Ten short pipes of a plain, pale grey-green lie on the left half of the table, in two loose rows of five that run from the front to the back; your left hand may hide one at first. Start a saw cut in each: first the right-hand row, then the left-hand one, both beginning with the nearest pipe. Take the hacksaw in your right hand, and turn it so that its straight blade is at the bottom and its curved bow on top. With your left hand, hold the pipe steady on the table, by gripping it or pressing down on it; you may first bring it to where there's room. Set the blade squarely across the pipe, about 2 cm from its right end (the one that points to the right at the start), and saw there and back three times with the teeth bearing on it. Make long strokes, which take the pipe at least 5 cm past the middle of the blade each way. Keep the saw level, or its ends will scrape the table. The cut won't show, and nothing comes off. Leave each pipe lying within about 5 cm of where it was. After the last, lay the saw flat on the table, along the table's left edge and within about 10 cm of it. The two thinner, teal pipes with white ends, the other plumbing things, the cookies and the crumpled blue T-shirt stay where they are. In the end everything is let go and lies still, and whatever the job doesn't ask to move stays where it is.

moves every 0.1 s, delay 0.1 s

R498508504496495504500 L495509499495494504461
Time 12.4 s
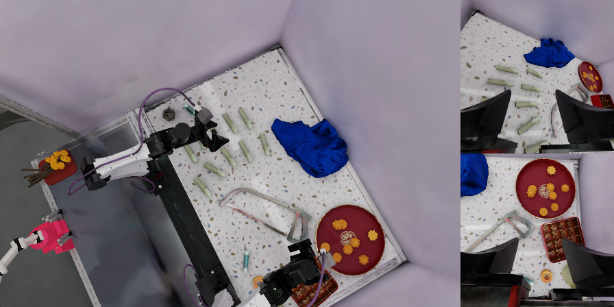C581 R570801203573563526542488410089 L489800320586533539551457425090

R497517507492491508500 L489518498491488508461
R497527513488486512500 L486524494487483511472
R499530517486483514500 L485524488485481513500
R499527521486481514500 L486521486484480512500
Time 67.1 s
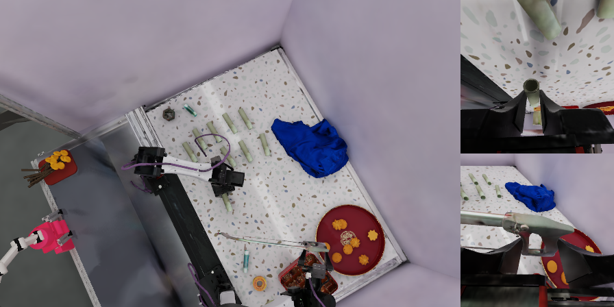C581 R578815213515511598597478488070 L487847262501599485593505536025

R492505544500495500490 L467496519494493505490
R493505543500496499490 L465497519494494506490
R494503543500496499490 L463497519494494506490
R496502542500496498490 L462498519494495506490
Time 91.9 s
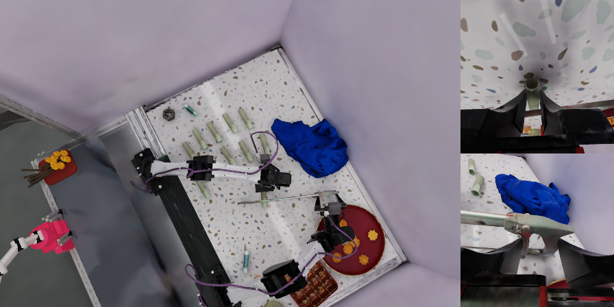C581 R598841263493514599597477510070 L533862267503600500600497509025

R458495495501497498490 L499503501
R457495495501498498490 L499503501
R456496497 L498503501
R458496497500499498490 L499503501
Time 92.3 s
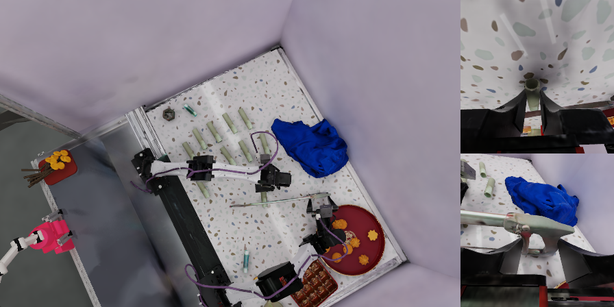C581 R588841261492513599597479511070 L533862267503600500600497509025

R460496494 L499503501
R458497494 L499503501
R457497494499501497490 L499503501
R459498495499501497490 L499503501
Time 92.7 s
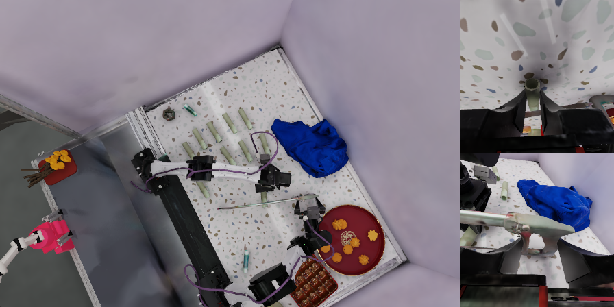C581 R575841259491514599598481511070 L533862267503600500600497509025

R468497496500501496490 L499503501
R477498497500501495490 L499503501
R489499496499501496490 L499500501
R495500495498501498490 L499499501
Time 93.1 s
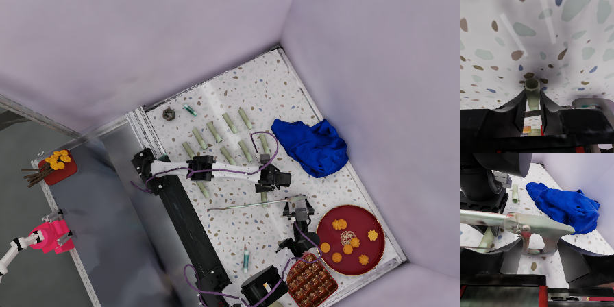C581 R565840258492513599597479511070 L533862267503600500600497509025

R495489496497500501490 L499493501
R494478495496500503490 L500489501
R494478496496500503490 L500489501
R497468498499500501490 L500487501
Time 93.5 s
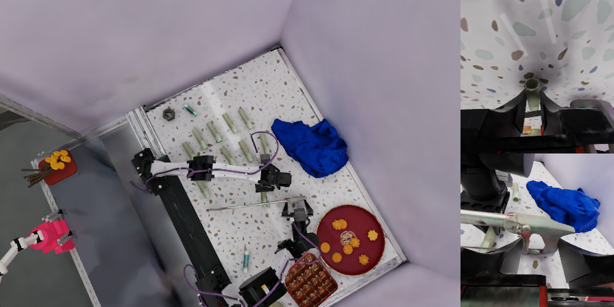C581 R564840257492516598597480511070 L533862267502600500600498509025

R500461501 L499485501
R502457502503500497490 L499484501
R504454504504500495490 L499483501
R505453505505499494490 L500483501
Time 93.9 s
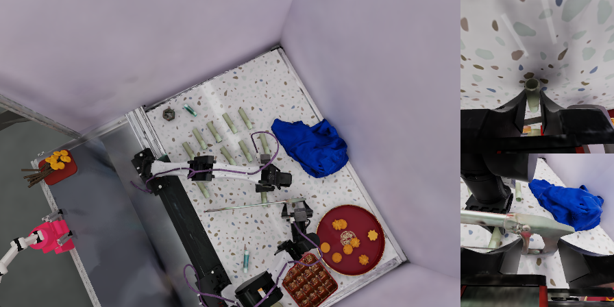C581 R563837256492519598598483511070 L533862267501600500600499510025

R505455505506499494490 L500482501
R504458504505499495490 L500482501
R503460504505499495490 L500481501
R503459504505499495490 L500480501
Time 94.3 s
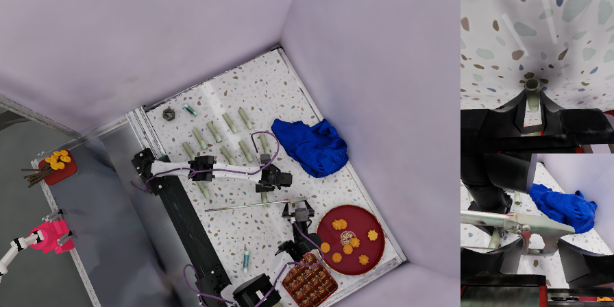C581 R564833256493518598598481511070 L533862267501600500600499510025

R504456504506499494490 L500480501
R503458504506499495490 L500480501
R503461503505499495490 L501480501
R502464503505499496490 L501480501
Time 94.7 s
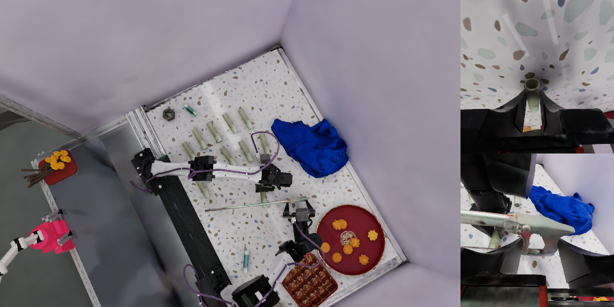C581 R564831257493518598597480511070 L532862267500600500600500510025

R502466503505499496490 L501480501
R502466503505499496490 L502481501
R502465503505499496490 L502485501
R502468502505499496490 L502488500
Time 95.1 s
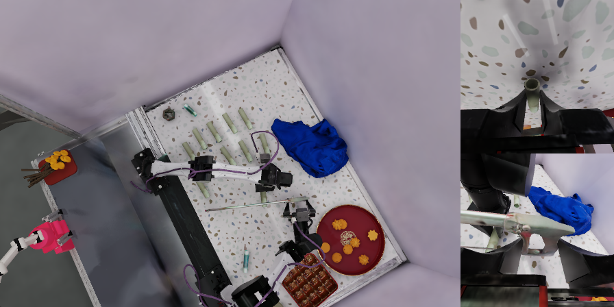C581 R564829257493517598597479511070 L532859267500600500600500510025

R500476502504499497490 L502490500
R498491500 L502491500
R498503500 L503491500
R499508500 L503491500
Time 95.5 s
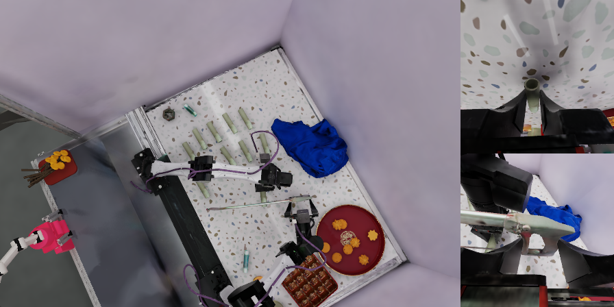C581 R565820258493513599596474510070 L532859267499600501599501510025

R500508500 L503491500
R500508500 L503492500
R501508500 L503493500
R501508500 L502496500
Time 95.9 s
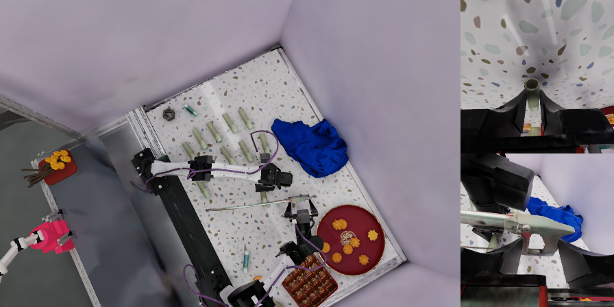C581 R564820258493513599596475510070 L532857267501600500599499510025

R501507500
R501507500
R501506500
R501504499
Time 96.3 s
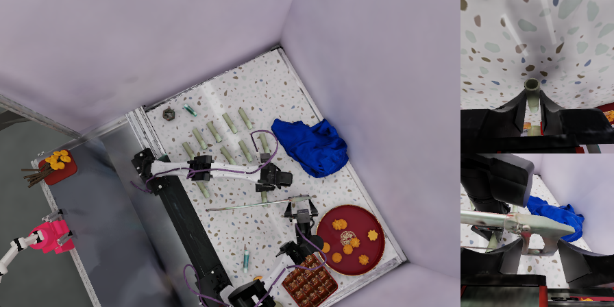C581 R565821258492513599596476511070 L533857267502600500599498510025

hold
hold
hold
hold
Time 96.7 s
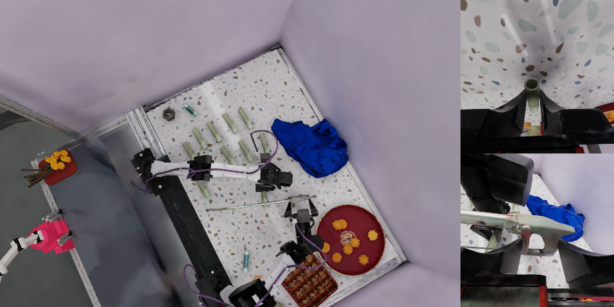C581 R565822258492513599596476511070 L533857267502600500599498510025

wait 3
L506494504501500494490
L511487507501501487490
L504476513502500486490
L498465519502500486490
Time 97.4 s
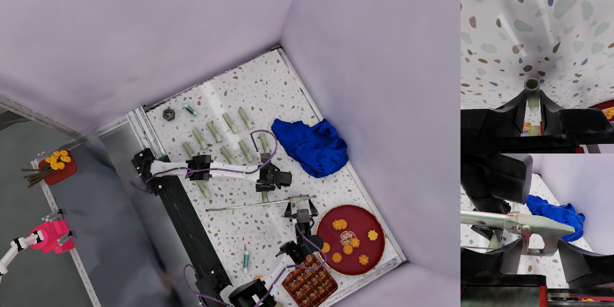C581 R565822258492513599596476511070 L533856267506600501599494509025

L491464522501496488490
L483472527500493492490
L470490527498489500490
L464501523497486505490
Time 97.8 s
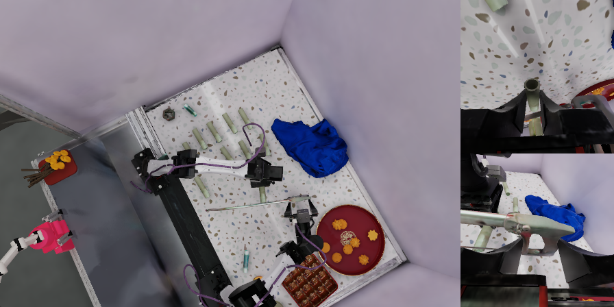C581 R564822258492513599597476511070 L528843273517599502598483510025

L462507518495484507490
L459511515494483509490
L458512513494482509490
L458512514494481509490
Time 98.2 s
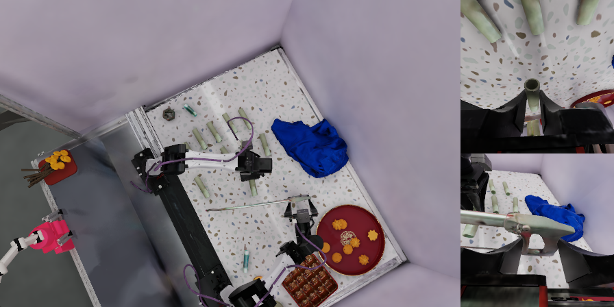C581 R564822258492513599596476511070 L517843279511599503597489522025

L457511513494481509490
L457511513493481510490
L456512513493482510490
L455513512493482511490
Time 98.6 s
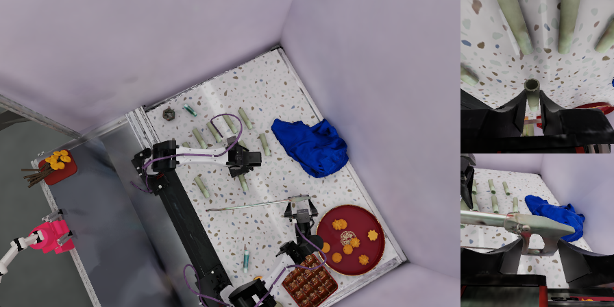C581 R564822258492513599596475511070 L505844284504600501593496536025

L453514512493482511490
L452513511493482511490
L451513510493482512490
L451513510493482512490
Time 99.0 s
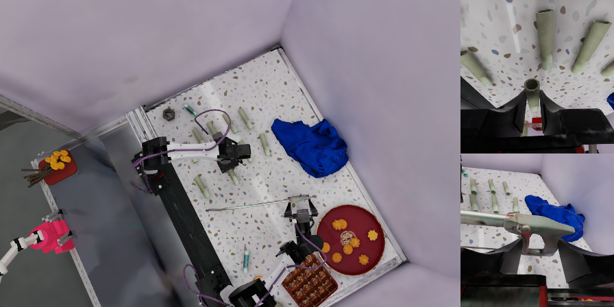C581 R564822258492513599596475511070 L493845289498600497587503549025

L454517509493482512490
L455520508493482512490
L463526505494486510490
L471530501495489507490
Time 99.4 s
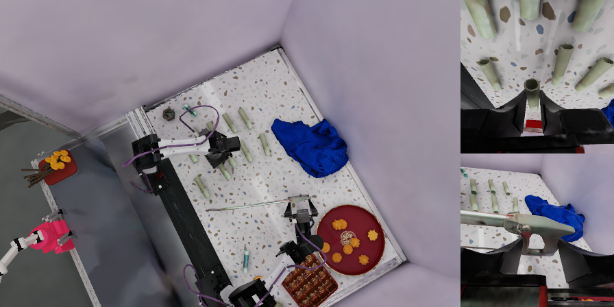C581 R564822258492513599596475511070 L482847294493600494579509561025

L481526498496493505490
L486525495496494504490
L490523495496495503490
L489523495496495504490
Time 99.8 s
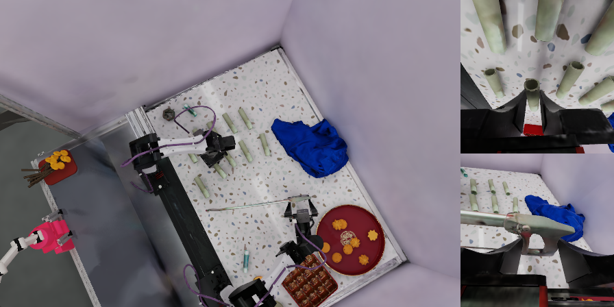C581 R564822258492513599596476511070 L477853294491599493576512563025

L487523494496495505490
L487521494496495505490
L486521494496495506490
L486520494496495506490
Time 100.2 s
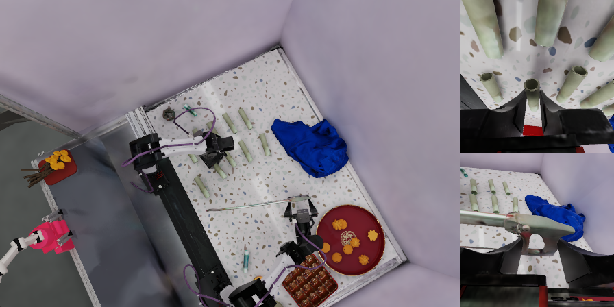C581 R564822258492513599596476511070 L477856294492599493576511564025

L485519493496496507490
L483520493495496508490
L482519492495496509490
L482518493495496509490
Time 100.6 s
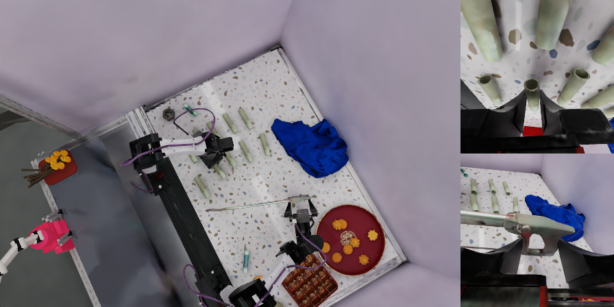C581 R564822258492513599596476511070 L477858294493599493576510564025

L483517493495496509490
L483517493495496509490
L483517493495496509490
L483517493495496509490
L485514494496496508490
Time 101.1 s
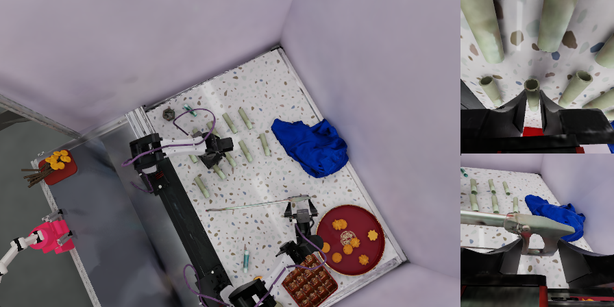C581 R564822258492513599596476511070 L475859293491599491576513564025

L491508496497497505490
L496502499
L496502500
L496502501
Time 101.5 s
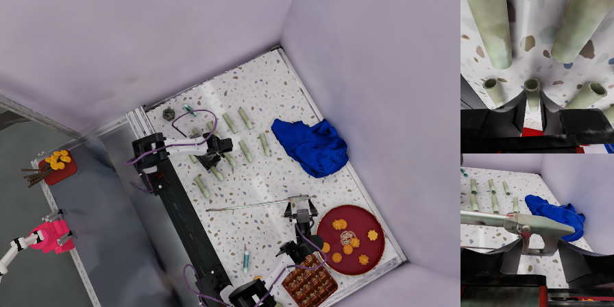C581 R564822258492513599596476511070 L474861292487598487573518566025

L496501501
L496501501
L496501501
L496501501
L497501501
L497501501
L497501501
L497501501
L497501501
L497501501
L497501501
L498501501
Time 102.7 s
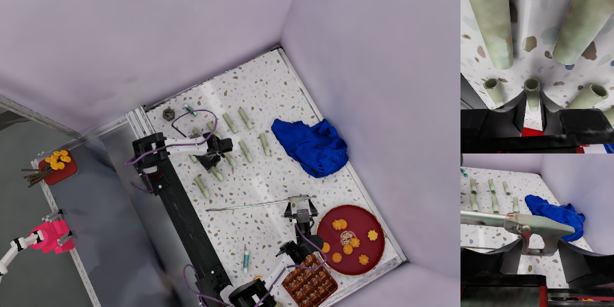C581 R564822258492513599596476511070 L473862291487598486573519566025

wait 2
L501498500500500499522
L502496499500500498522
L498490499499500500521
L499485499499500501500
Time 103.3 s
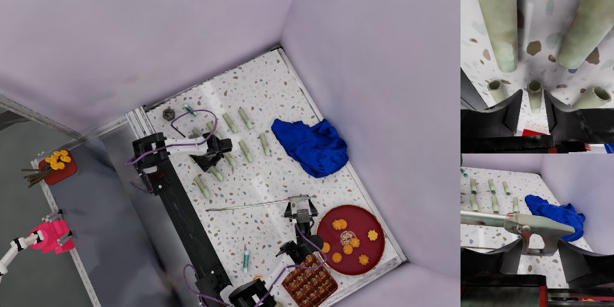C581 R564822258492513599596476511070 L471862291484598487572521566045

L504474501499501499500
L509463503
L527459511501503490500
L540460517503505484500
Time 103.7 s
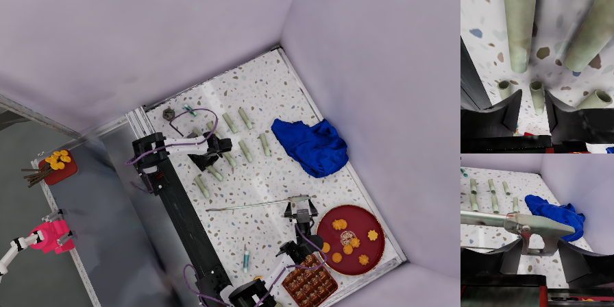C581 R564822258492513599596476511070 L469859292478597487571525566046

L544469522504507482500
L546476524505508481500
L547480524505509482500
L549485524505509482500
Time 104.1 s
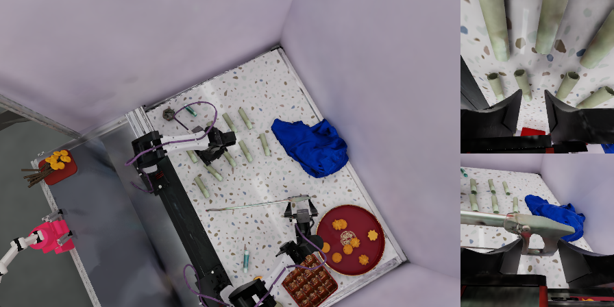C581 R564822258492513599596476511070 L476853299485599493575516565046

L551489523505509481500
L551492522506508480500
L544498517504506483500
L538503513502504485500
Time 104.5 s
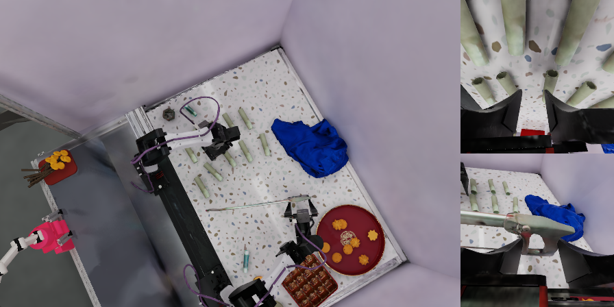C581 R564822258492513599596476511070 L482854305490600498579509561046

L534499509501503486500
L530499507501502487500
L525502503500503490500
L521504501500503491500
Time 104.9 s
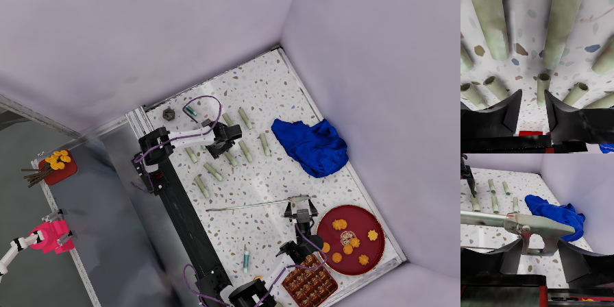C581 R564822258492513599596476511070 L486857307494600500579504561046

L517506499499503493500
L514508498499503494500
L510510496498503495500
L508509495497503497500
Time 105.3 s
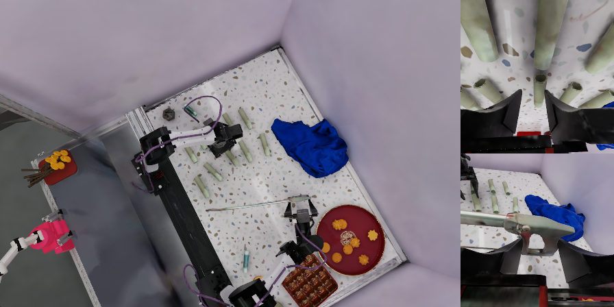C581 R564822258492513599596476511070 L488858309498600502579500561046

L504509494496503498500
L507504495497503497500
L511498496498503494500
L514495497498503493500
